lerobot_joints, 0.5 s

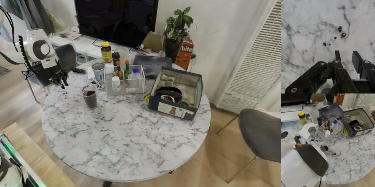R joints 59 35 -20 -118 4 146 113, 450 333 72, 1 -18 -98, 96 26 -3, 27. Camera 131 -473 735, 59 41 -70, 59 -81 3
{"j1.pos": 59.3, "j2.pos": 34.8, "j3.pos": -20.3, "j4.pos": -117.7, "j5.pos": 3.8, "j6.pos": 146.2, "j7.pos": 112.9, "grip.pos": 31}

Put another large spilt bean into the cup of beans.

{"j1.pos": 63.7, "j2.pos": 40.5, "j3.pos": -23.4, "j4.pos": -112.6, "j5.pos": 3.1, "j6.pos": 143.7, "j7.pos": 124.5, "grip.pos": 31}
